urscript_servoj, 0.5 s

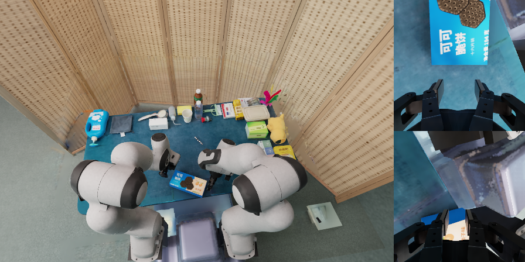R joints 13 -8 7 -167 35 135 58, 211 -103 84, -41 26 -87, -82 32 48, 25. L joints -12 -6 -5 -163 -9 148 56, 305 145 87, -16 -2 -99, -92 36 14, 45. Camera -152 -15 1259, 54 -2 -84, -3 -100 0
servoj([0.2340, -0.1383, 0.1308, -2.9140, 0.6106, 2.3557, 1.0155]) # right
rq_move(179) # right
servoj([-0.2170, -0.1014, -0.0947, -2.8475, -0.1571, 2.5895, 0.9846]) # left
rq_move(119) # left

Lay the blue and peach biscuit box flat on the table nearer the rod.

servoj([0.2705, 0.0850, 0.1644, -2.8457, 0.7169, 2.4952, 0.9462]) # right
rq_move(178) # right
servoj([-0.2534, 0.0725, -0.1215, -2.8422, -0.1953, 2.7499, 0.9665]) # left
